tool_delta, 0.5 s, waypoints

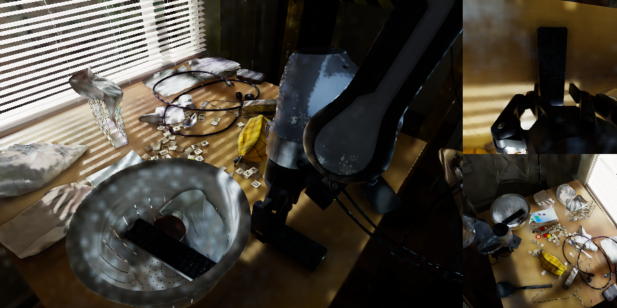R 81 503 368, -12 98 -16, -63 -20 -75, 65. Camera 529, 0 65 76, 100 -1 0

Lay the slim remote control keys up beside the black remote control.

R506529345507496490492
